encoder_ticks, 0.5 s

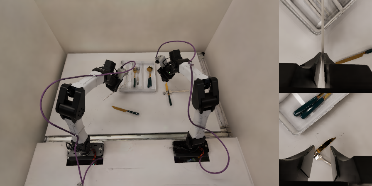R joints 11 112 88 -37 -18 -36, 444 -188 107, 39 39 -83, 77 -64 5, 36. L joints -21 107 77 -37 12 22, 371 144 85, 29 -33 -90, -71 -70 2, 5. Camera -186 10 954, 52 -2 -86, -3 -100 1
2168,3327,3047,1623,1842,1641,36,1810,3260,2921,1626,2180,2294,5

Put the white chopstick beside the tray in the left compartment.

2013,3380,3152,1295,1691,1100,36,1771,3461,3243,1594,2017,1982,0
